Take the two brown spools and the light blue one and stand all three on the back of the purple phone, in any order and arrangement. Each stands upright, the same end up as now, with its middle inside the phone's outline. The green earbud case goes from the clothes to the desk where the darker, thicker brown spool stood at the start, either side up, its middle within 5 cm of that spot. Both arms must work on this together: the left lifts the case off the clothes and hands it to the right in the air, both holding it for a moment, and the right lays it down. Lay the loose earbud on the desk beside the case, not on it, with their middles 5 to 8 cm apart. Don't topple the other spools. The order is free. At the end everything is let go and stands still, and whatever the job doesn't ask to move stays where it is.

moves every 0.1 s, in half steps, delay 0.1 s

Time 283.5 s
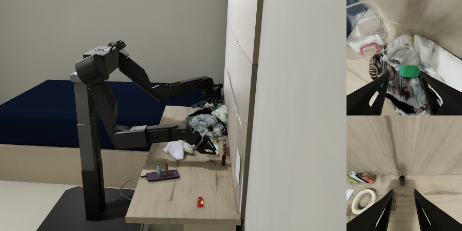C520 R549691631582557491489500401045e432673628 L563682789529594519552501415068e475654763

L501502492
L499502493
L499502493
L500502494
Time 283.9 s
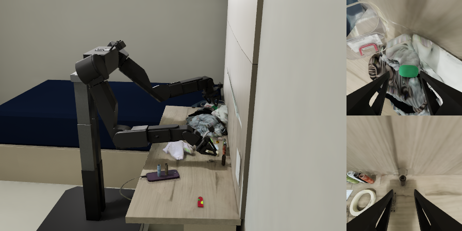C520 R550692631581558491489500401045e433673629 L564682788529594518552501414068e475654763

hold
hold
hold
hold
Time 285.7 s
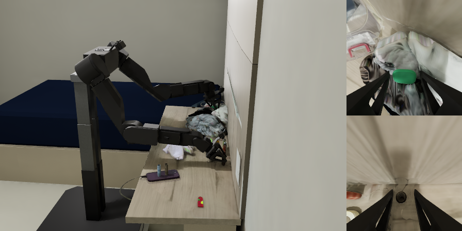C520 R562700629581558490489499401045e446666629 L566688787529594519551501414068e475653762

R498504504 L499498508
L499498508
L500498506
hold
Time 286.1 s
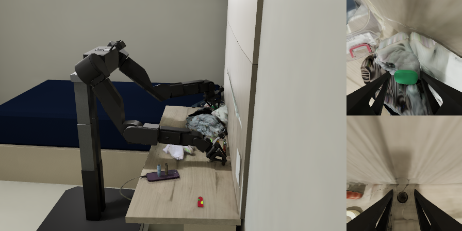C520 R562700629581558491489499401045e446666629 L566687788529594519552501414068e475653763

hold
hold
R500500500500500500460 L500500500499500498467
R500500500500500500460 L500500500500500500467
R500500500500500500470 L498500501500500500481
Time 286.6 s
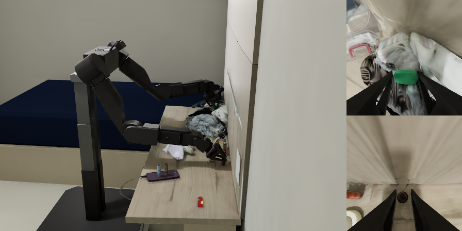C520 R562700630581558491489500401023e446666629 L566687788529594518552501414051e476653763

R500500500500500500487 L498500501500500500488
R500500500500500500487 L498500501502500499488
R500500500500500500487 L498500501502500499488
R496470501 L497474500503500495490
R492440499 L496444498508500488490
R460410487 L487414472508510469490
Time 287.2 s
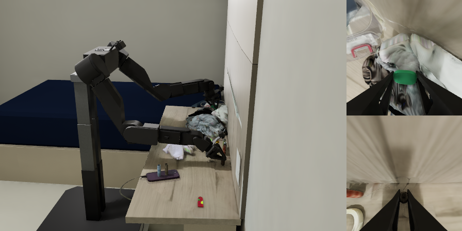C520 R561699630580560491489500401014e444667629 L566684789531593519552500415048e474654762

R430396470499502493490 L474410438506522461490
R395424448498502491490 L457438400496534456490
R380450434499502490490 L450456390491542455490
R369466430499502493490 L441466398491542455490
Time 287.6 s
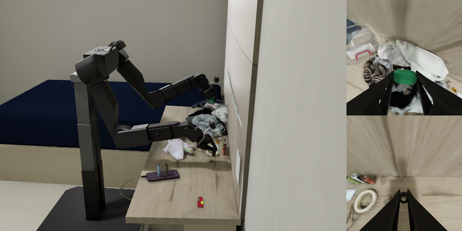C520 R547687628580560492490500400014e432672626 L561669777557582510534488407048e464664756

R369468436499502493490 L441468398489542457490
R373460440498502491490 L441472398489542457490
R373460440496502493490 L444476395489542457490e411544510
R370464440498502494490 L443488393492542460490e411538526
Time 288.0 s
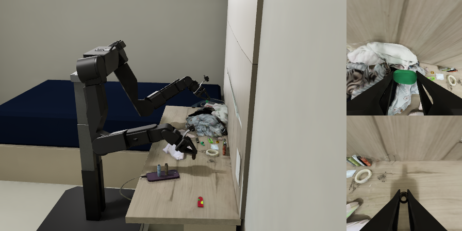C520 R521686617580560492490501401014e407676618 L552663756579559481497474404048e448674751

R367466440 L443496396497544460490
R369466439495502497490 L445496405493542458490
R371466442495500497490 L449498404493542458490
R378474447496500495490 L448508402493542461490e452510549
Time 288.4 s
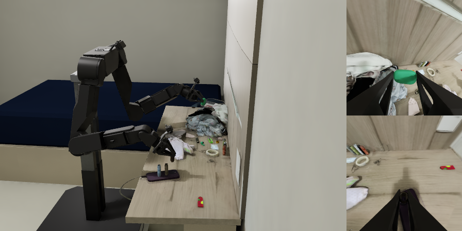C520 R495684607580560493489502401014e381673613 L542659735583529452458476412048e434680756

R381484447495502497490 L451514403492542462490e467504554
R415518462 L451532403496544464490
R449546475 L454534400493544464490
R480564486 L458536402493542467490
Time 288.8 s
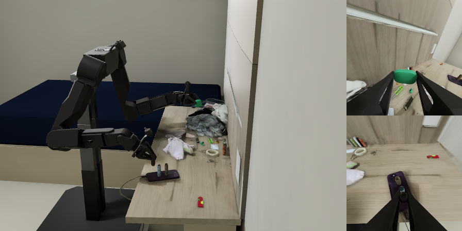C520 R476685599581557492489501401014e360665612 L533655715569497428428491432048e429681763

R483580486 L462532409494538468490
R485566495 L474524427496530477490
R490544501 L484506445496522483490
R496522498 L495500473499510490490
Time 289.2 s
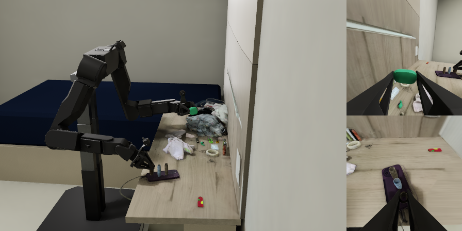C520 R474696597581557491488500401014e358665613 L525660699547480414413506451048e432679765

R497520500 L498506489
R497512500 L502504496
R499504498 L500504497
L500504497
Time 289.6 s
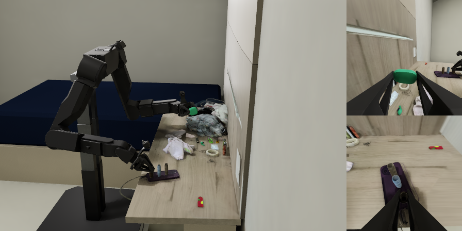C520 R474698597581557491488500401014e358665614 L525659697545478413412509453048e434679766

L500504497
L500502497
hold
hold
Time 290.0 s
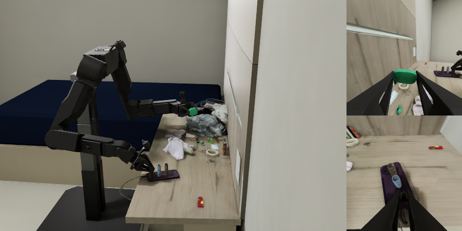C520 R474698597581557491489500401014e358665614 L525660697544479413412508453048e434679766

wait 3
R499500498500498500527
R499500498500500500527
R499500498500500500523
R500498500500500500504
hold
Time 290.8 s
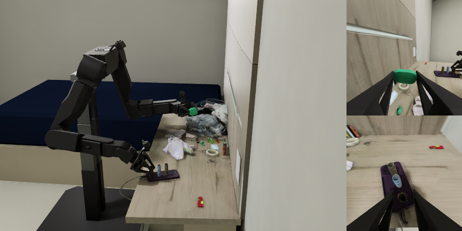C520 R474699598581558491489500401039e358665614 L525660697544479413412509453048e435679766

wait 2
R500470500
R500442500
R513396518503496495500
R523368527508492493500
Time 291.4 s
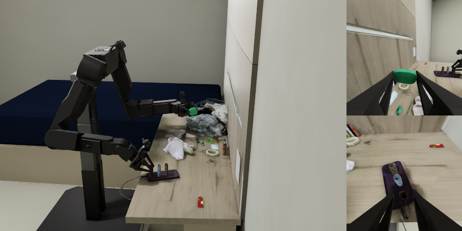C520 R472695598579561492488502401039e358665613 L525660697544479413412509453048e435679766

R547384568522484495500
R568406595532478494500
R576430614540476495500
R570446619541476499500
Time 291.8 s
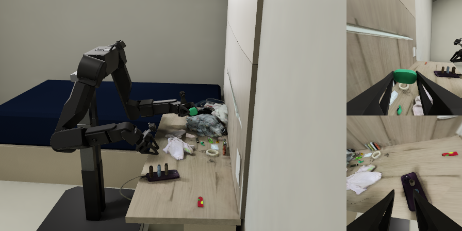C520 R480678611578562512498521402039e367667610 L525660697544479413412509453048e435679766

R570454622544476499500
R570456627546474498500
R568464623545476501500
R569472617546476505500
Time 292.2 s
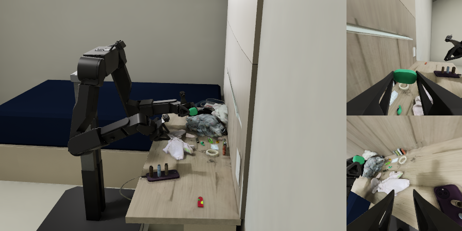C520 R493669635572554542513550414039e386674614 L525660697544479413412509453048e435679766

R569476620546476505512
R569478617545476506512
R567484622548474507514e592508543
R570486619548476507508e590502544
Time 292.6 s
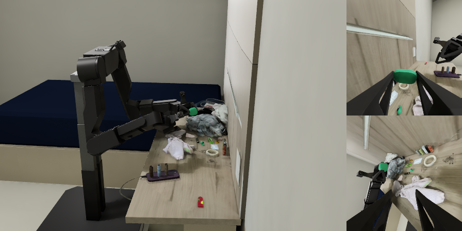C520 R505663658561538569523575439052e404678623 L525660697544479413412509453048e435679766

R565494613542476509512
R563492614542478509509
R551494591533482508508
R539496564524486506500
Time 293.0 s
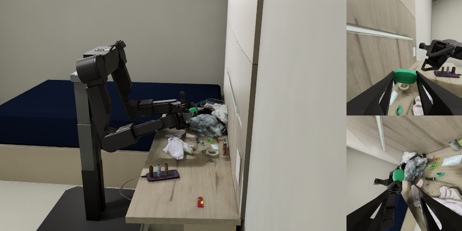C520 R517661679548517586527590467065e419679633 L525660697544479413412509453048e435679766

R520500530513492502500
R509502513e512496495
R501498507e503498492
R500498506
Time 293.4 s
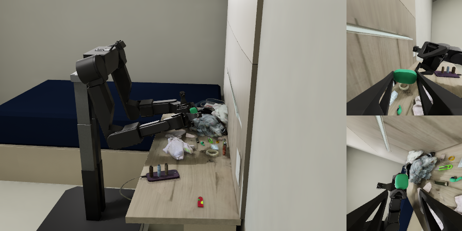C520 R521661685544510589527593476067e424678637 L525660697544479413412509453048e435679766

hold
hold
hold
hold
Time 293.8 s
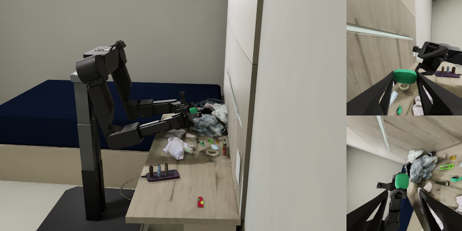C520 R521661686543510589527593476067e424678636 L525660697544479413412509453048e435679766

hold
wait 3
R508500519
R516500537498502501500
R519500550
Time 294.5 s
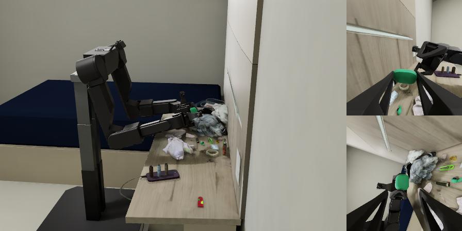C520 R522661687544511589527593476067e426678637 L525660697544479413412509453048e435679766

R517498557
R515500545
R512504532e517494501
R511504525e515494495
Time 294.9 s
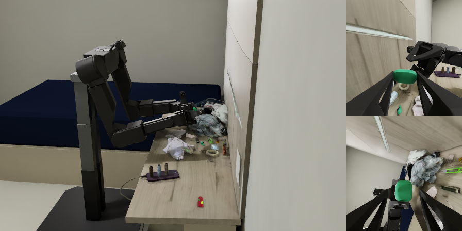C520 R525660695544511589527593476067e429677640 L525660697544479413412509453048e435679766

R506506526
R506504510
R502502509
R501500504
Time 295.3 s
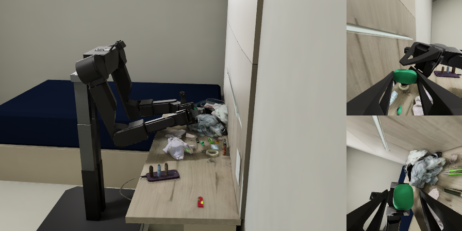C520 R527661698544511589526593475067e431676640 L525660697544479413412509453048e435679766

R501500504
hold
R501500504
hold
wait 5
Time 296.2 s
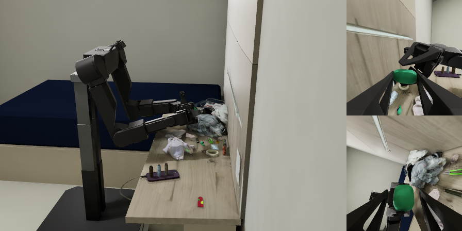C520 R527661698544511589526593475067e431676641 L525660697544479413412509453048e435679766

hold
R500500503
R498502504
R498500504
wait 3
R498502501500500500461
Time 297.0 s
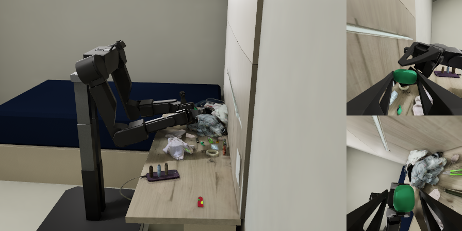C520 R527661699544511589526593475067e431676641 L525660697544479413412509453048e435679766

R498502501500500500461
R498502501500500500475
R498500501500500500487
R498502501500500500487
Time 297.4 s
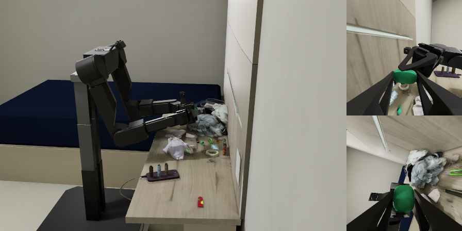C520 R527661699544511589526593475042e431676641 L525660697544479413412509453048e435679766

R498500501500500500487
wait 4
L499500498500500500525
L499500498500500500525
L499500498500500500518
hold
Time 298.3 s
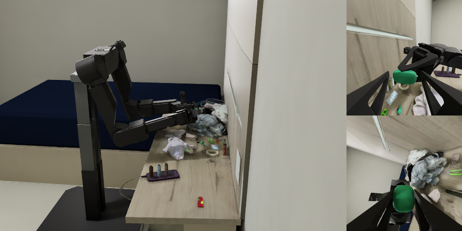C520 R527661699544511589526593475042e431676641 L525660697544479413412509453071e435679766

hold
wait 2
R511496470497502500490 L487506525
R522490442494502500490 L473512549
R534504405472514498490 L468516583503492503500
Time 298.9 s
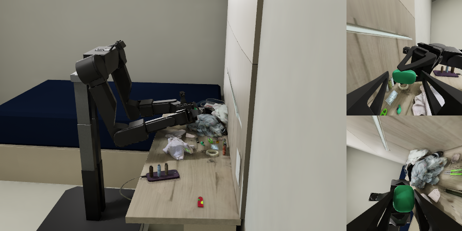C520 R527661699543512589527593475042e432676639 L524660698543479412411509454071e433679767

R547518373452526496490 L464520599505484509500
R540530374441528495490 L469508603509476513500
R534520389441524493490 L477496599512468514500
R529516404441522493490 L482482602515462514500
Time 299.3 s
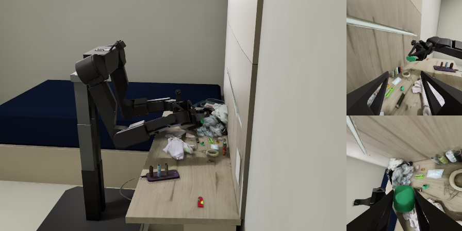C520 R535668675557540572519579441042e434672627 L519663715555488417417503444071e422680774

R529520402441524493490 L481478601514460517500
R529522402442522494490 L481478601514458517500
R530524400442522497490 L480474596513460515500
R536530398441524495490 L480476578510468512500
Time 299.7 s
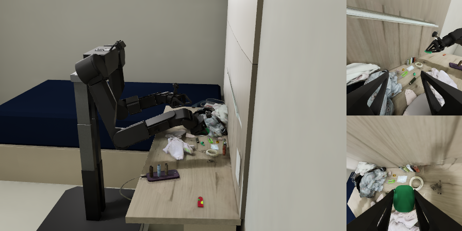C520 R541674655569562538508546411042e436667617 L518662736577506437437500423071e410681776

R538544394441526498490 L481478564508474509500
R540568408453522503490 L486486533504486505500
R546578424463516503490 L488492510
R548586443474512504490 L492500499
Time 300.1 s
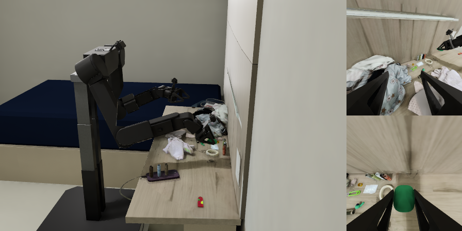C520 R549682637575566502494510401042e440662613 L517658746585514450449501414071e405681776

R547592460487508506490 L492502499
R540582482495504507490 L492502499
R531570490498502507490 L494502500
R516540491
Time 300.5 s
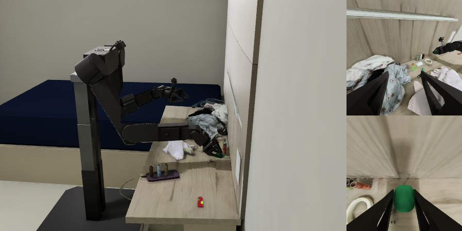C520 R558697631575566493490500401042e447659616 L516658746585514450449501414071e405681776

R503518492
R502502496
hold
hold
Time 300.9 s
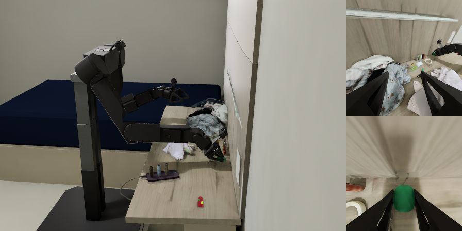C520 R559701630573568492489500401042e449659617 L516658746585514450449501414071e404681775

hold
hold
hold
hold
hold
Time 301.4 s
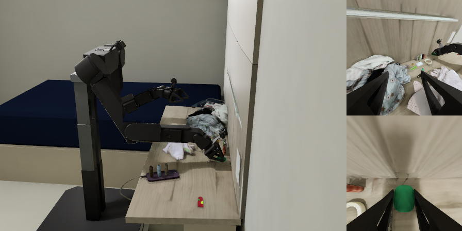C520 R559701629573568491489499401042e449658617 L516658746585514450449501414071e404681775

hold
R511508504
R524516506
R519524507
R507532508
R496534501
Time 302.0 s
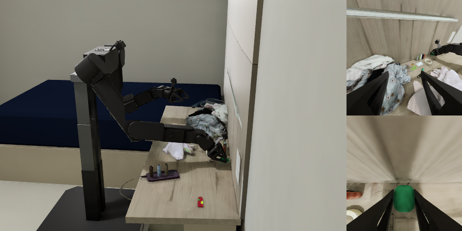C520 R563702630574567492489500401042e453657619 L516658746585514450449501414071e404681775

R494530500
R498514504
R498506507
R501500507
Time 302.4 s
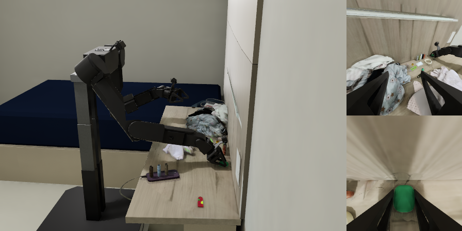C520 R562707629573568491489499401042e453657620 L516658746585514450449500414071e404681775

R500500506
R501500507
R500500506
R500500506
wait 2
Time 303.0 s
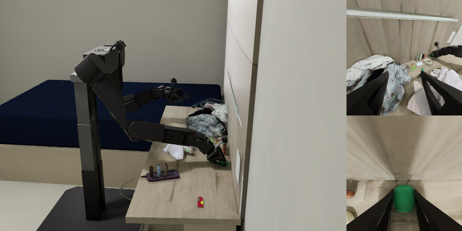C520 R562707630573568491489499401042e453657620 L516658746585514450449500414071e404681775

hold
R500502503500500500514
R498502501500500500512
R500502503500500500510
hold
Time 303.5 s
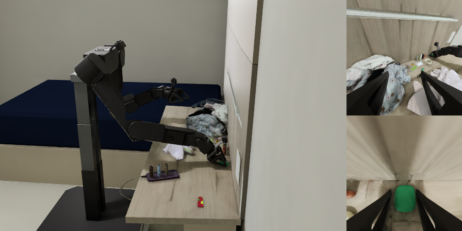C520 R562707630573568492489500401052e453657621 L516658746585514450449500414071e404681775

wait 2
R493474501
R484450500
R479410515
R469394516499500498500
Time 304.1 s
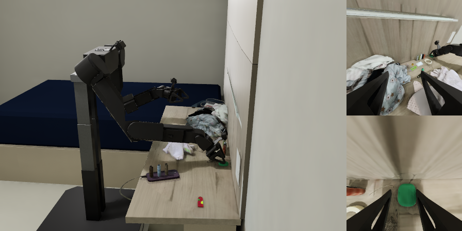C520 R560702633571570492488501401052e452658620 L516658746585514450449500414071e404681775

R464408557498500501500
R468426595498498504500
R463460626502496509500
R460478637503496510500
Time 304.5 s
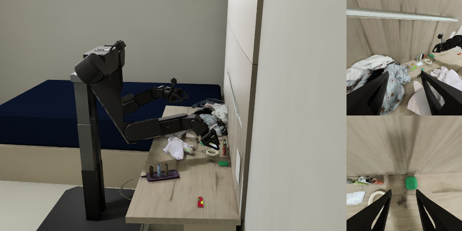C520 R553688642567574490485500401052e449660620 L516658746585514450449500414071e404681775

R455498628503498513500
R454508616500500513500
R452522613500500513500e495524578
R448532615503500513500e491524579
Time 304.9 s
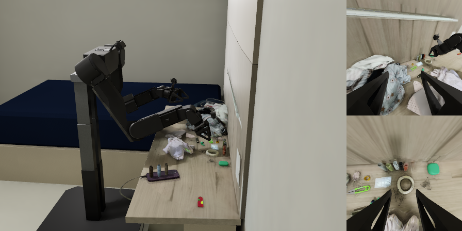C520 R544687667559580490484499401052e452663634 L516658746585514450449500414071e404681775

R446544606505502515495
R453544593499500514495
R462540564499502511500
R471536546498502510500
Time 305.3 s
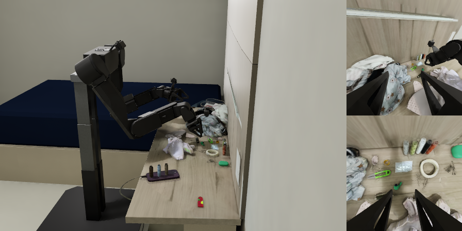C520 R535693688552585493484502401047e451666647 L516658746585514450449500414071e404681775

R485524516497502505500e504498507
R494514500e506494495
R499506493
R506502482
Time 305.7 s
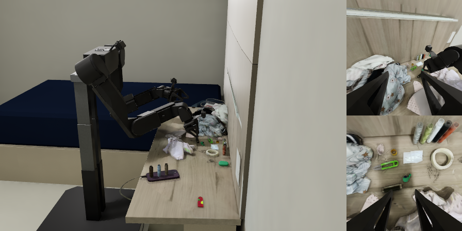C520 R531697694549587494484501401047e451666652 L516658746585514450449500414071e404681775

R506502482
R506502482
R504502486
R502502493
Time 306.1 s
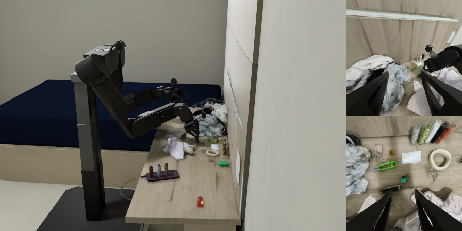C520 R532697693549587492484501401047e451666651 L516658746585514450449500414071e404681775

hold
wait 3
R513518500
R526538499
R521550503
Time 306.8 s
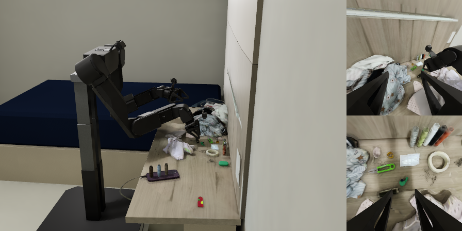C520 R534699691551586491484499401047e451666651 L516658746585514450449500414071e404681775

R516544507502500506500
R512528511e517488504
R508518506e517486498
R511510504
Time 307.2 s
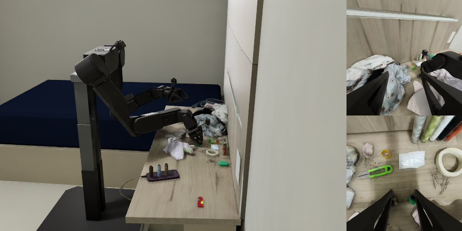C520 R538706692549587492483500401047e453665653 L516658746585514450449500414071e404681775

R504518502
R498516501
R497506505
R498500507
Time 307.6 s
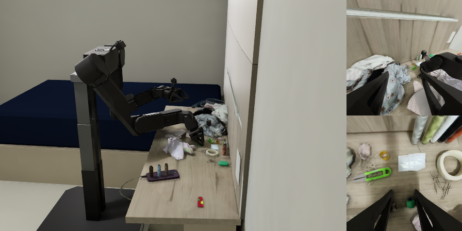C520 R539708691549587491483499401047e455663653 L516658746585514450449500414071e404681775

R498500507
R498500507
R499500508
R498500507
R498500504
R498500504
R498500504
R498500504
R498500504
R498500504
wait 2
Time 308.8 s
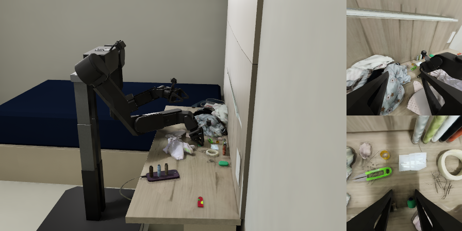C520 R539708691549587491484499401047e455663653 L516658746585514450449500414071e404681775

hold
hold
R486474496501504504500
R472448492502508511500
R473444484502510511490
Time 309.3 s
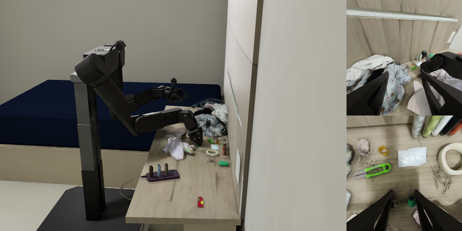C520 R535707692543590492481500402047e455663652 L516658746585514450449500414071e404681775

R471460469502514514490
R488478471498510504495
R504486483496502495500e512490480
R505492493e510490487
